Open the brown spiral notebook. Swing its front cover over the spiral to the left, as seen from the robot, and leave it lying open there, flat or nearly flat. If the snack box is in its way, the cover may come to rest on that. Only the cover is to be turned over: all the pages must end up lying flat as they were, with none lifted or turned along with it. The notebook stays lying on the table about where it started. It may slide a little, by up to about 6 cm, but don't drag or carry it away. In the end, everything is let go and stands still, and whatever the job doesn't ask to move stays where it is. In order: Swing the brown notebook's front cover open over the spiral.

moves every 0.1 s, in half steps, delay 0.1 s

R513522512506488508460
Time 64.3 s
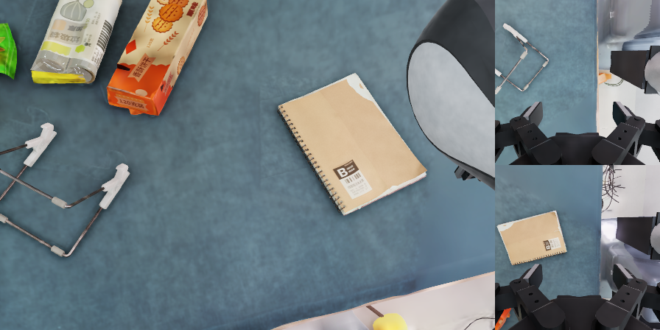C564 R552638322502600501522500403085e579554206 L430642289500600495522495403085e458554178

R525542522514474515460
R537564530519464522460
R541580524520458525460
R540584520520454525462
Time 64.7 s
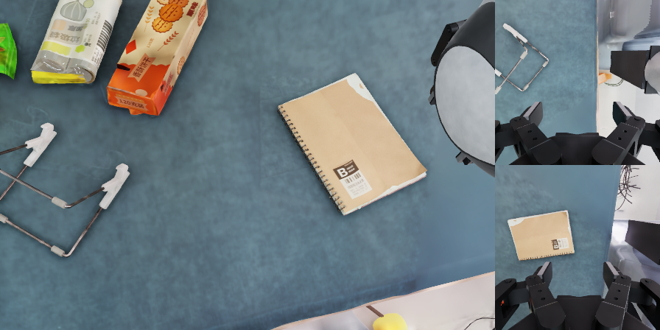C564 R556642327495600507533509406057e581554206 L430642289500600495522495403085e458554178

R534584520522454525472
R529584521522454525482
R527586522522454525491
R524588524521454527500
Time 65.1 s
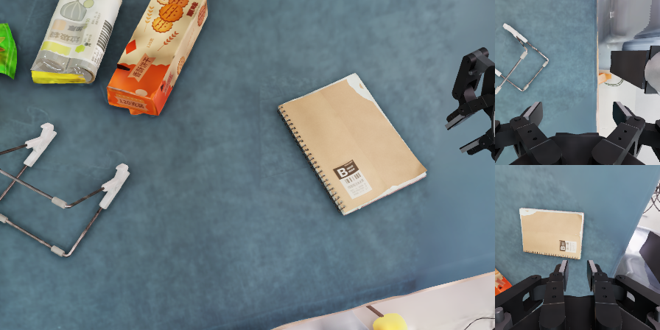C564 R562653331480597516551525417024e587554209 L430642289500600495522495403085e458554178

R524588526520454525500
R526590526520454525500
R526590526520454523500
R528592527520454523500
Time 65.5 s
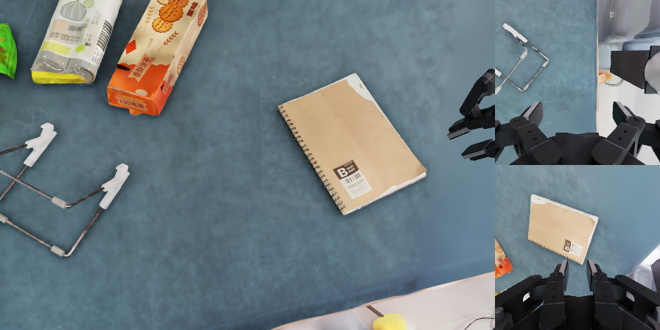C564 R567666335459589521564544437024e598554220 L430642289500600495522495403085e458554178

R529588529521454521500
R530586534523456519500
R529584536523456519500
R524580532522458519500
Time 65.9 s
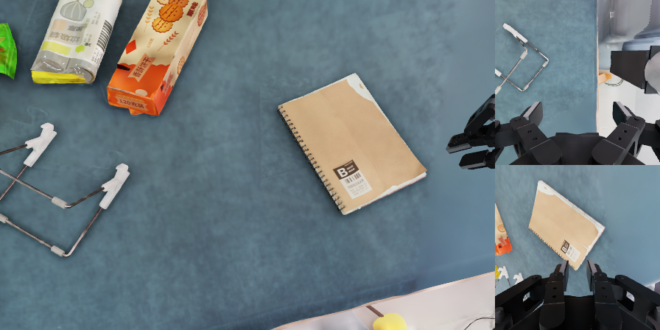C564 R570678337445581520568557455024e609556233 L430642289500600495522495403085e458554178

R519570528520462516500
R508554523518468518500
R497528516512476516500
R492522512509478517500
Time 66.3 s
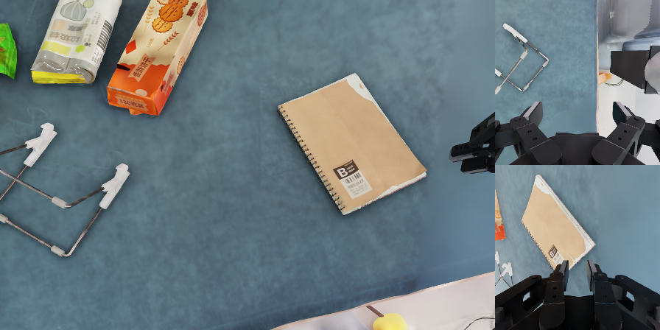C564 R575689340438576517571564472024e619562245 L430642289500600495522495403085e458554178

R491518510510480515500
R493520508508482515500
R492518506508482515500
R492516506506484514500
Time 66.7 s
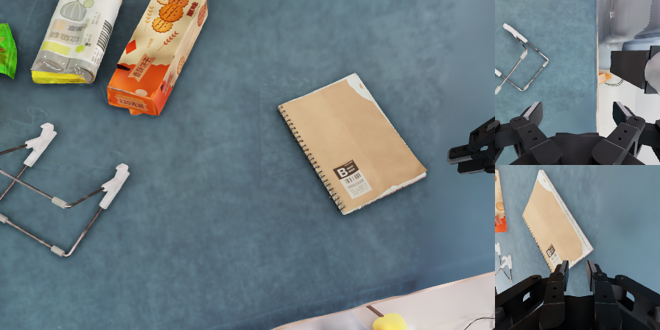C564 R575693342433573515570568480024e624567248 L430642289500600495522495403085e458554178

R492516506507484512500
R492516506507486512500
R492514506507486512500
R491508504505488510500
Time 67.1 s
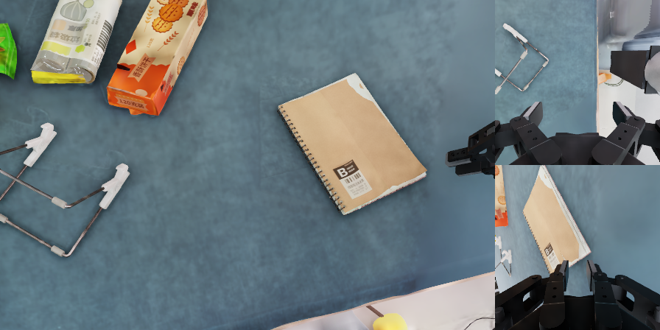C564 R575696342430570513569571486024e628571250 L430642289500600495522495403085e458554178

R491504504504492509500
R491500502502494507500
R491500502502494507500
R494500500501494504500
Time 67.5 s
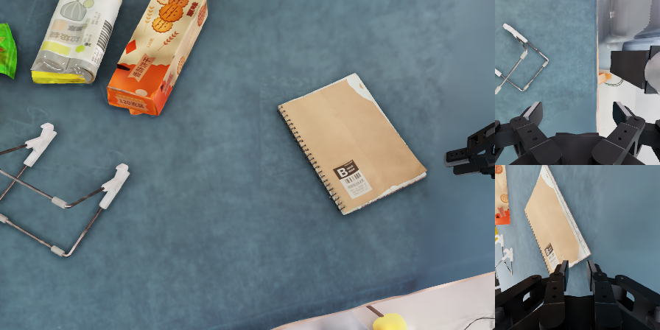C564 R575696343429569513568573487024e630573251 L430642289500600495522495403085e458554178

R494500500501494504500
R496500501501494504500
R496500501
hold
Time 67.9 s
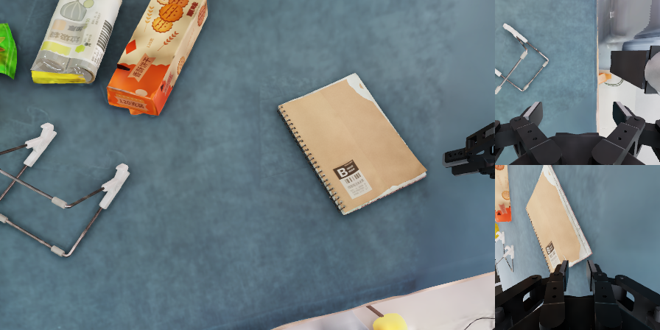C564 R574696342427568511567574489024e631574251 L430642289500600495522495403085e458554178

hold
hold
hold
hold
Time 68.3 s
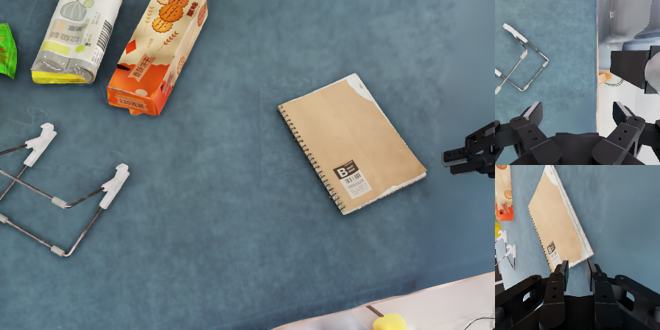C564 R574697343426567511566574490024e632575252 L430642289500600495522495403085e458554178

hold
R489512501
R478524504500502500500
R465534506
R457542510
R461538512
R466532509
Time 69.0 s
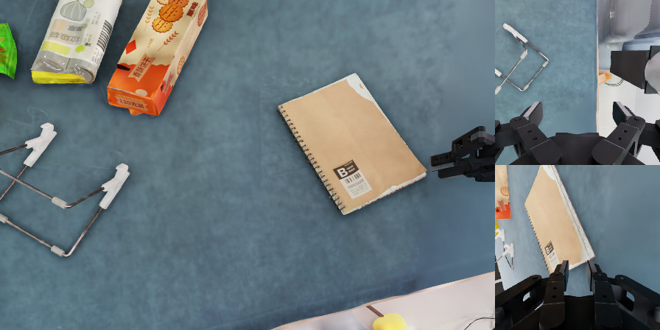C564 R569701343426566510566575490024e633577255 L430642289500600495522495403085e458554178

R477518508502506499500
R486508506501506496500
R490498505501506496500
R488492505501506496500
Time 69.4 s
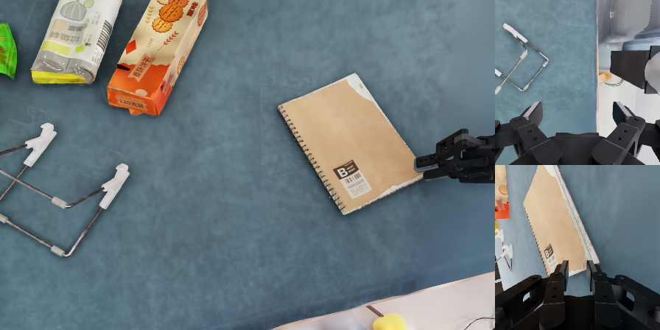C564 R566703344425566510565575491024e634580258 L430642289500600495522495403085e458554178

R484486506501506496500
R477482506501506496500
R474478509499496496500
R472474511499486496500
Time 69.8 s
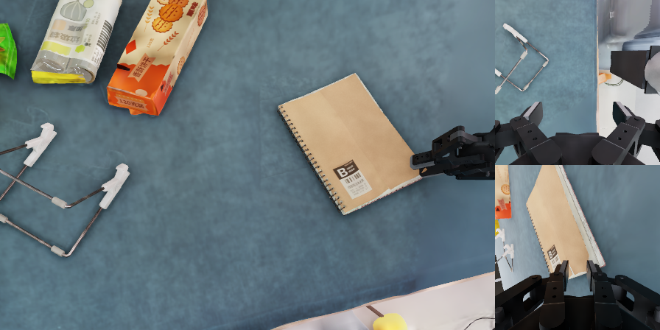C564 R564702344425566510565575492024e634580259 L430642289500600495522495403085e458554178

R475478515497480497500
R479482521497476497500
R484484525495476494500
R486488525495474494500
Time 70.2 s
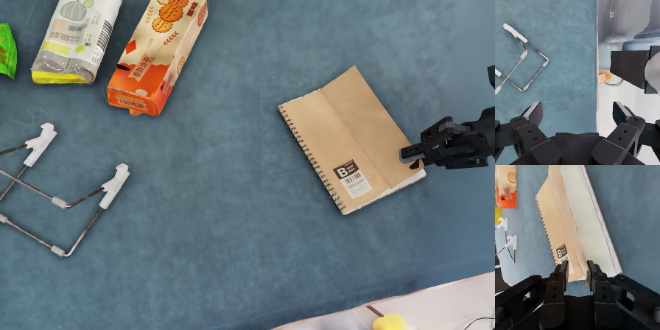C564 R560699346425566502566575500024e633579262 L430642289500600495522495403085e458554178

R488492528495474494500
R487494531495474496500
R485496535495474496500
R482496539497474497500
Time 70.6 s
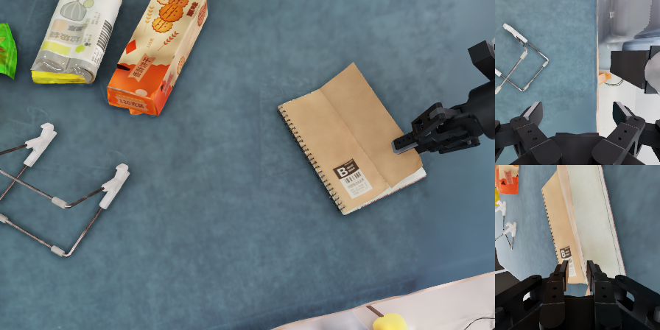C564 R557698349426567490566574510024e630580269 L430642289500600495522495403085e458554178

R479496542496474499500
R479496542496476501500
R482496539496480501500
R485498535498484501500
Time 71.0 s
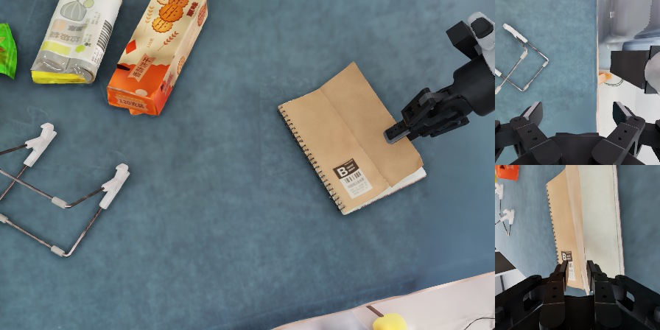C564 R555697354430568478565573520024e628582277 L430642289500600495522495403085e458554178

R487498531498486501500
R488496528498488501500
R488496528498488501500
R488496528498486501500
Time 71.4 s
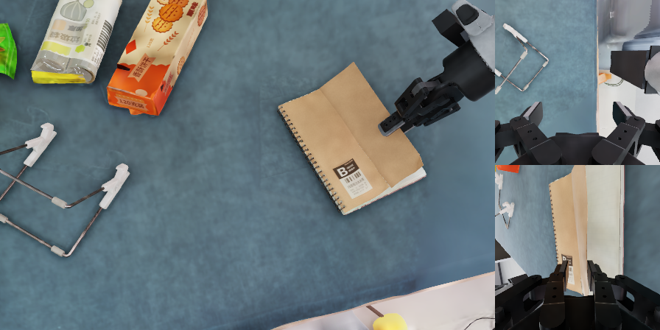C564 R553697357432568471563574525024e626586283 L430642289500600495522495403085e458554178

R489496524498490501500
R492496521499494502500
R494496515
R497494512
